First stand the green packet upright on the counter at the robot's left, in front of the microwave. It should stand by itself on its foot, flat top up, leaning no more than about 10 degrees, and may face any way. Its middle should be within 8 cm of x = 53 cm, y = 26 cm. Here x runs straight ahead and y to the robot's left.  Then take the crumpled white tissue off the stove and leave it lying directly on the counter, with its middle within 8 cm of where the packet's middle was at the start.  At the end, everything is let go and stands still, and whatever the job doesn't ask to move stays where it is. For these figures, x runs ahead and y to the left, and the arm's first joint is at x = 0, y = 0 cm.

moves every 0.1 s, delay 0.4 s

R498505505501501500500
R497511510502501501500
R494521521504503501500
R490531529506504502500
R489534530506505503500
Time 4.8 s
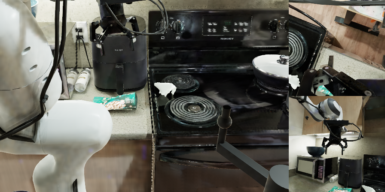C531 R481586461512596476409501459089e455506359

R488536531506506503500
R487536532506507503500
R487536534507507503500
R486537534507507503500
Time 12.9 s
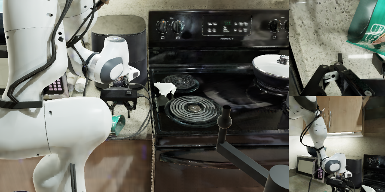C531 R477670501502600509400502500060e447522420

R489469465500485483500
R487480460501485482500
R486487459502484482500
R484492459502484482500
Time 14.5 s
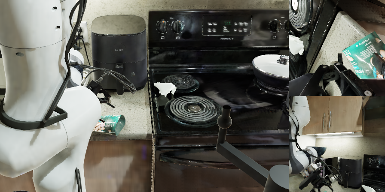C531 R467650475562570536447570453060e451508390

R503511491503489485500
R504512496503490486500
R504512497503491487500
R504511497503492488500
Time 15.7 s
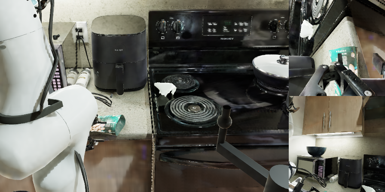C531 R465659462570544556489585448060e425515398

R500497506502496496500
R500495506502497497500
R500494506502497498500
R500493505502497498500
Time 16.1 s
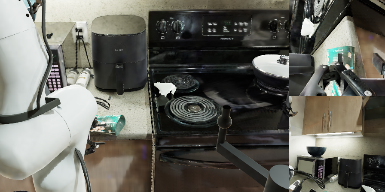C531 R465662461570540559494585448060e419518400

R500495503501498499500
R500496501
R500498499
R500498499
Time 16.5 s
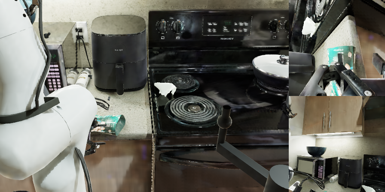C531 R465662462570538560497586449060e417520401

R500499498
R500499498
R500499498
R500499498
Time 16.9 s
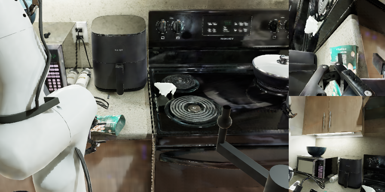C531 R465661463570537562499586450060e417520401

R500499498
hold
hold
hold
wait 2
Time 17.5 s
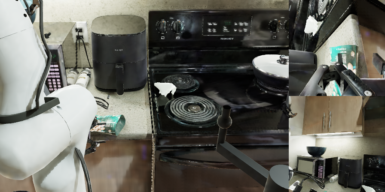C531 R465661463569537562498586450060e417519400

hold
R502496502500502502500
R502491503500504505500
R503481506500509511500
R505473508499512517500
R506468508498515521500
R505466505497516525500
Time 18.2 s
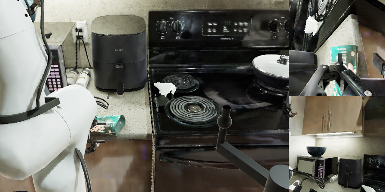C531 R465660463569538562497587450060e420518400

R502473505496517527500
R499480506496517528500
R497491512496516528500
R496499518497515527500
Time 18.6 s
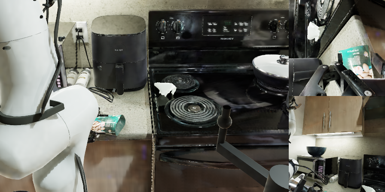C531 R467653467571544556482587454060e434512395

R497504525497515525500
R498506530498515524500
R498507533498515523500
R500507535498515522500
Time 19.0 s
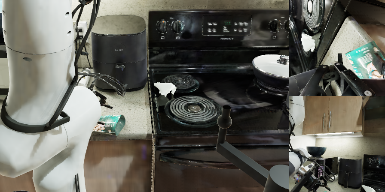C531 R468647469565562543453578459060e457507385

R501508537499515521500
R502508539499515521500
R503508540500514520500
R505507541501514520500
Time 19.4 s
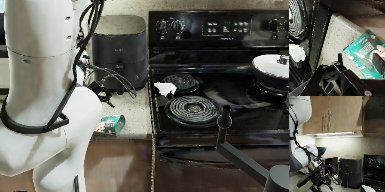C531 R467647475553578532428562468060e461507384

R506507542501514519500
R507507543502514518500
R509508543502513516500
R509509538503509510500
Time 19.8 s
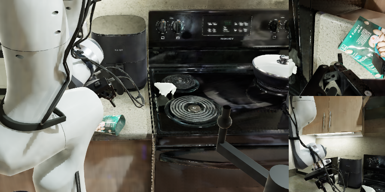C531 R466649482536590522411541480060e457508389

R511512539503509510500
R512518540502511512500
R514523543502512514500
R515534539500509510500
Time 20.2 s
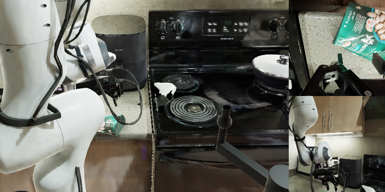C531 R466650489518597517402519495060e451509395

R513544532498506506500
R508549523495503502500
R504550517494501500500
R501541508494500499500
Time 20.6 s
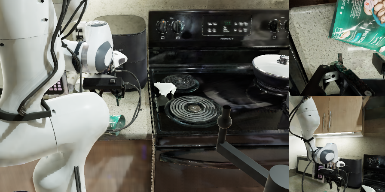C531 R467653497504598517400503507060e448512403

R499531501495500499500
R498521494496500500500
R497514489497501500500
R498510489497501500500
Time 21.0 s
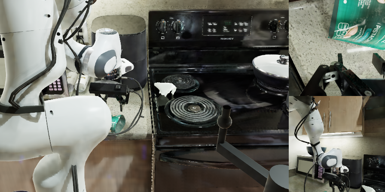C531 R469663501500599513401499511060e446518413

R497509488497501500500
R498504490497501500500
R498499492
R499487494498499497500
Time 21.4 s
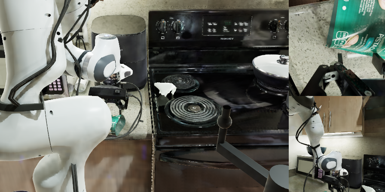C531 R468667499501600509400500510060e445520416

R501475496499497494500
R500467494500494488500
R497463491501491484500
R492467485502489482500
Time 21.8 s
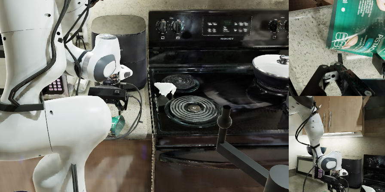C531 R468667497500600508400499509060e445519415

R488473482502488481500
R485483478502487481500
R483489476502487481500
R481492476502487480500
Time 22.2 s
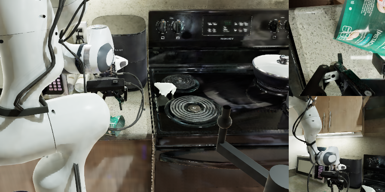C531 R469657496512599508401512500060e445515408

R481493477503487480500
R481492479503486480500
R481491480504486480500
R482491480504486480500
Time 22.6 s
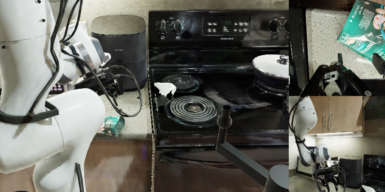C531 R466652489532594512407533484060e446510398

R480490480504486480500
R480491480503485480500
R479491480503485480500
R480492480503485479500
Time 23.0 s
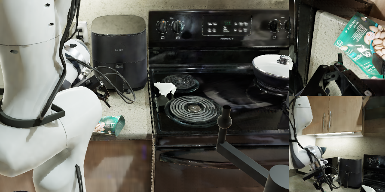C531 R461651481549585520421553470060e449509393

R480493480504485479500
R483504482504484479500
R485514484503484479500
R491515490503489484500
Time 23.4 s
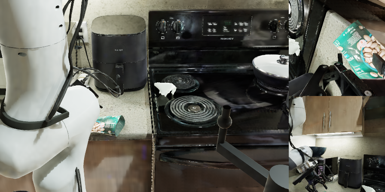C531 R456649474562573530439569460060e448508390

R495520495503491486500
R497521499503492487500
R497522500502492488500
R497521501502493489500
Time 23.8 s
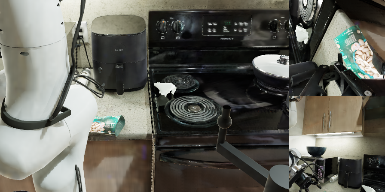C531 R451649467569559542461579453060e443508389

R496518502503494491500
R495513505503496493500
R495511506503496494500
R494511507503496494500
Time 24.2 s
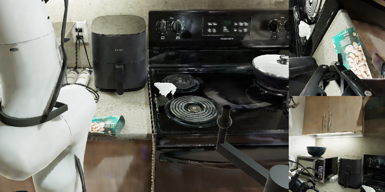C531 R451654464572551548474583450060e432511393

R494512506503496494500
R494513505503496494500
R495512505503496495500
R495509506503497496500
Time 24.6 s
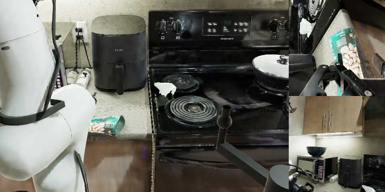C531 R451657462573547551481584450060e424514395

R495507506502498497500
R495505507502498498500
R495504507
R495504506
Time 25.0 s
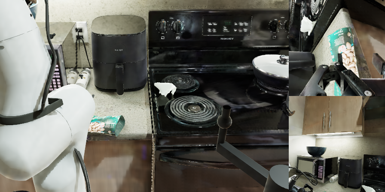C531 R451659462573543553486585450060e419517396

R496504505
R498503504
R500502502
hold
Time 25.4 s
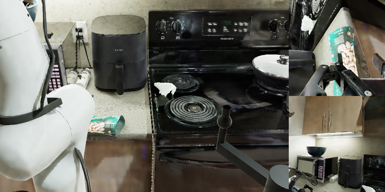C531 R450660462573542554487586450060e417518396

hold
hold
hold
hold
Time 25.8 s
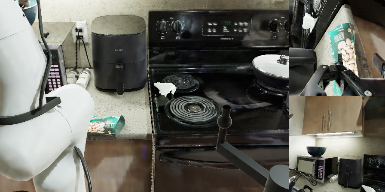C531 R449661464573540556489587451060e414519396

R503501502500502501500
R505503504500503501500
R510508511500505501500
R516513516499508501500
R519516520499508501500
R521517522498508501500
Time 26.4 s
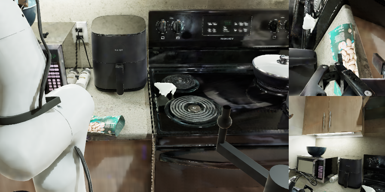C531 R450661464573540555489587452060e414520397

R518516521498505500500
R515513521497503500500
R511511517497501500500
R508510513497500501500
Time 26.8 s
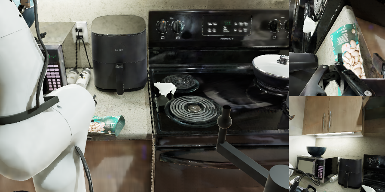C531 R454661468576539552486588454060e412522400

R505509507496500501460
R503508504496500501460
R502508501496500501460
R501507501497500501460
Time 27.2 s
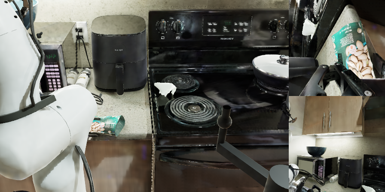C531 R458663474578538550485588455060e410525404

R502506501497500501462
R502506501497500501471
R502506500497500501472
R501506500497500501472
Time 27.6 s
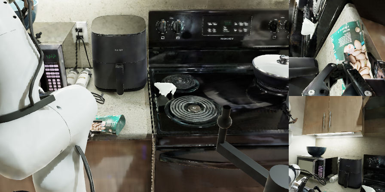C531 R459664475578539549485588455034e410526405

R500506499497500501472
R499506498497500501490
R498506497
R498505496
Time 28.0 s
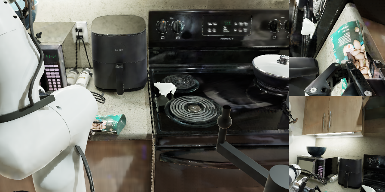C531 R459664476578539549485588455028e410526405

R498505496
R498502496
R498500496
R496490497
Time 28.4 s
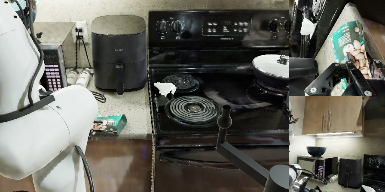C531 R459664477578540549484587454028e411526406

R494481498
R489469499
R485457500
R487455498
R491455496502502499490
R497463492503503499490
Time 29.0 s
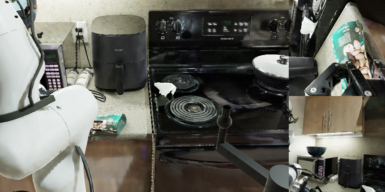C531 R459663477577541549485587452028e412525405

R501472489503503498490
R504478489503503497490
R505481489503503497490
R504481491504503497490
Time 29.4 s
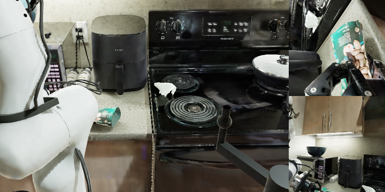C531 R454656480575544549484585450028e418519402

R504481492504503497490
R503483493504502497490
R502487495503502498490
R502492497
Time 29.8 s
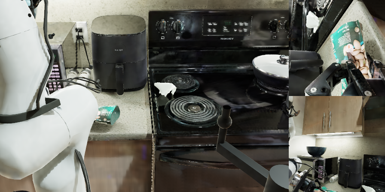C531 R453655479575544549483585449028e421517400

R502496499
R501499501
hold
R500501502
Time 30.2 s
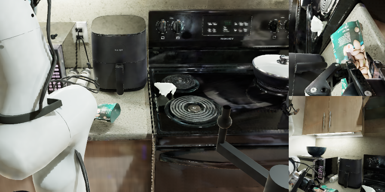C531 R454651477577541548484586452027e423516398

R500501502
R500501502
R500501502
R500501502
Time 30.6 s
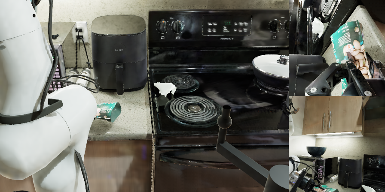C531 R454650477578541548484586452027e424515398

R500501502
R500501502
R500501502
R495501502502501502490
R490501501504502504490
R477501501508504510490
R466501499512506514490
R456501498515507518490
R452500497517508521490
R450499497517508523490
R451498497517509523490
R451497499517509524490
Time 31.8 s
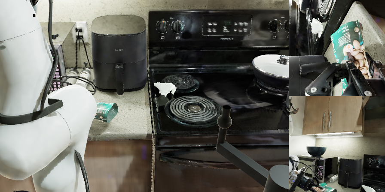C531 R449650477577543548475589460027e423515397

R450495500517509524490
R449494501517509524490
R449493501517509524490
R448492501517508523490
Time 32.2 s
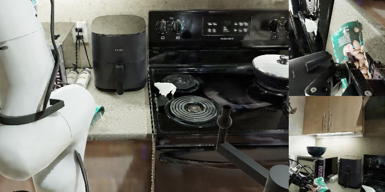C531 R436649477572548550456587479027e423514394

R448492501517508523490
R448494502517508523490
R448495503517509524490
R448497505517509524490
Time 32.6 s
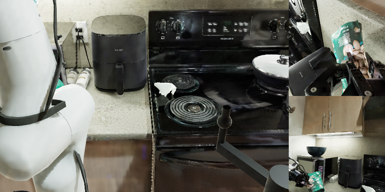C531 R422647478566553553437578500027e424514392

R448498506517509523490
R448500507517508523490
R447503507516508522490
R447507508516508522490
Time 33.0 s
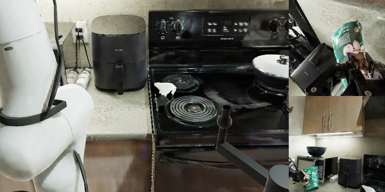C531 R408644479559556558423561519027e423513391

R446509510516508521490
R446513511517508521490
R449516512516508520490
R460516510512505515490
